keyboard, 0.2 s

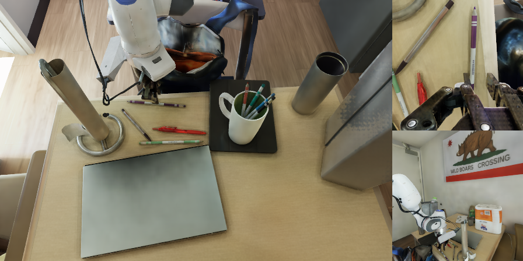R -126 625 436, 1 100 0, 12 0 99, 29. Camera 667, -1 89 45, 100 1 0

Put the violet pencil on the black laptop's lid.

> a2 f10 s2
